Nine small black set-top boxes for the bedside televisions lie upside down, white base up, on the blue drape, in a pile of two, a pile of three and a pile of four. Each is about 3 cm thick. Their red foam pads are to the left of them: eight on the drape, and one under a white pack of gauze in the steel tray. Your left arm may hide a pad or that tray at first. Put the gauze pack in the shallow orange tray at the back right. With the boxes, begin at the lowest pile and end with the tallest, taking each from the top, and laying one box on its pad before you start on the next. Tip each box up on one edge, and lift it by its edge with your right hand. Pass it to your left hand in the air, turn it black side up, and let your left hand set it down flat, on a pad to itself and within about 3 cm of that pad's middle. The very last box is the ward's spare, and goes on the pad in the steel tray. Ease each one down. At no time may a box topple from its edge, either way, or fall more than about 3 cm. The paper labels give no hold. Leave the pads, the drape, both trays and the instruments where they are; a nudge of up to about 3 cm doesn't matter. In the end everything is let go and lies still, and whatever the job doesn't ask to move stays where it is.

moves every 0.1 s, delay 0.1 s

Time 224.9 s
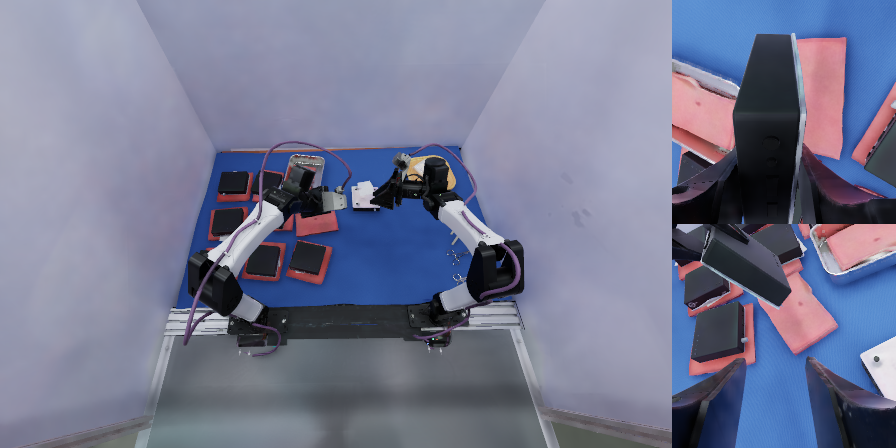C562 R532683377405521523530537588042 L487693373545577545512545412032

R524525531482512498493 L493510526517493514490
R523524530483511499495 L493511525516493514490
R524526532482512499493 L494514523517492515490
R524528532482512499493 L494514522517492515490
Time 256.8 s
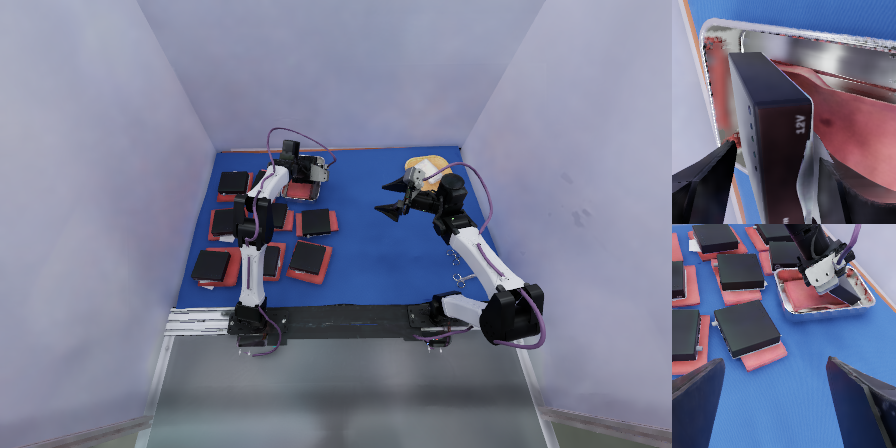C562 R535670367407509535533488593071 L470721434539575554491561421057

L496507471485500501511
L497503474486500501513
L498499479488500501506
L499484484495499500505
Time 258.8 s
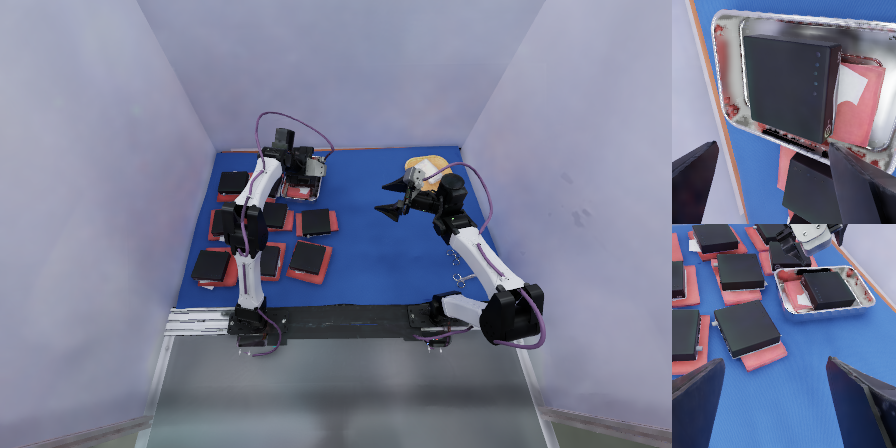C562 R535670367407509535533488593071 L469702422539579547491554417078

L499493500
L498494501
L498494501
L499495501
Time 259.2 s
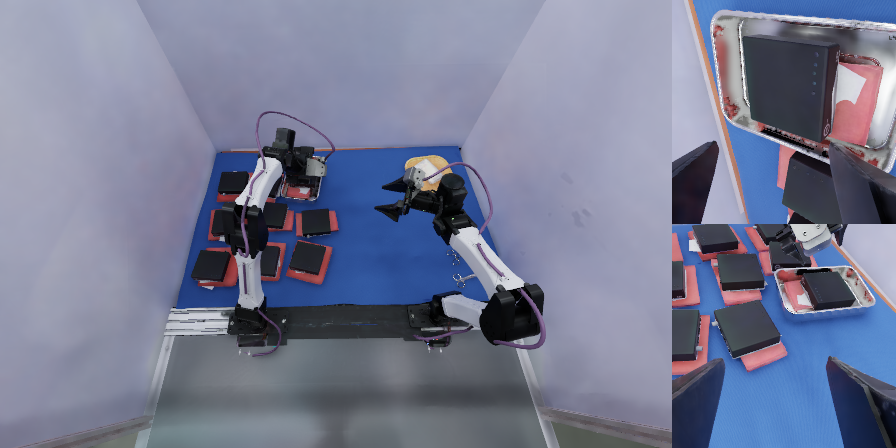C562 R535670367407509535533488593071 L469702422538579547491554416078

L500495501
L500497501
hold
hold
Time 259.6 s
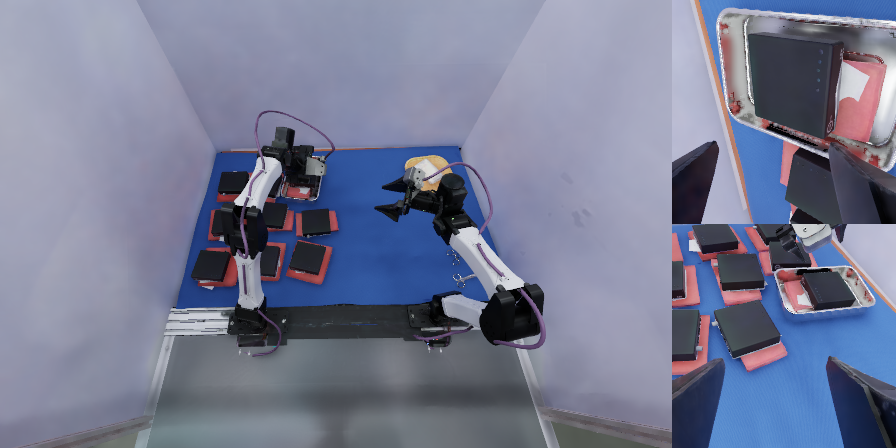C562 R535670367407509535533488593071 L469700422538579548491555417078

hold
hold
hold
hold
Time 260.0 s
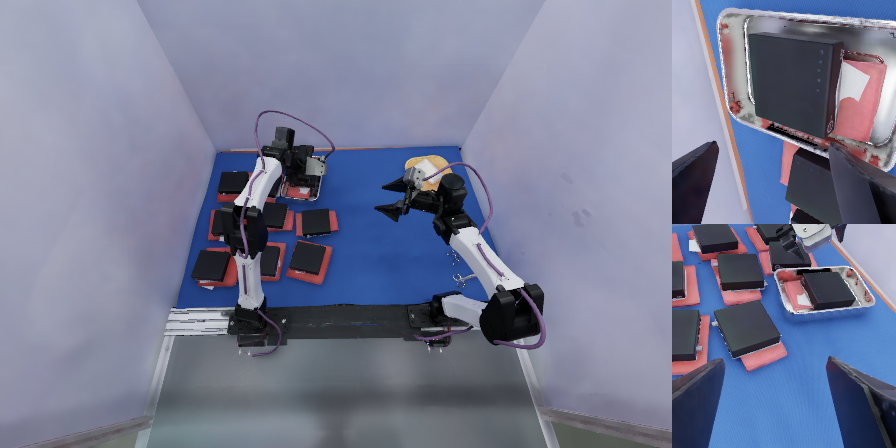C562 R535670367407509535533488593071 L469700422538579548491555417078

hold
hold
hold
hold
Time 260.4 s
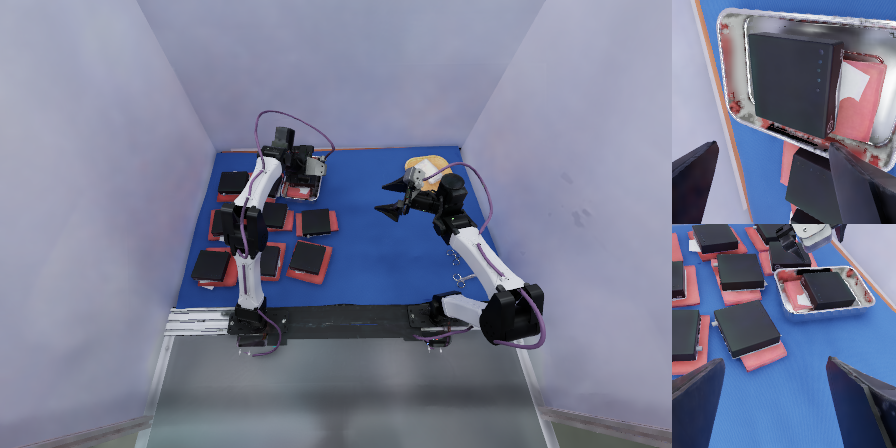C562 R535670367407509535533488593071 L469700422538579548491555417078

hold
hold
hold
hold
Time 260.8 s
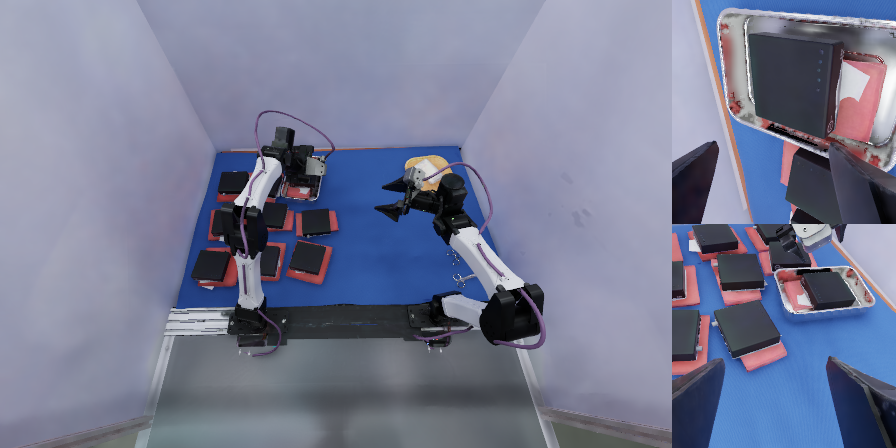C562 R535670367407509535533488593071 L469700422538579548491555417078

done
